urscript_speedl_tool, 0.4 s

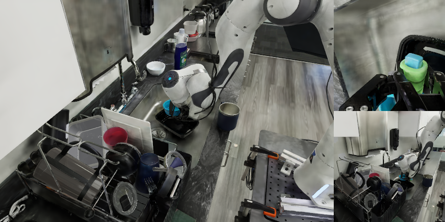R 118 710 851, 31 84 45, -50 55 -67, 32. Camera 705, 0 63 77, 100 0 0

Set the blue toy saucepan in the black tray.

speedl(in_tool([-0.001, 0.000, 0.001, 0.00, 0.00, 0.01]), a=5)
rq_move(255)
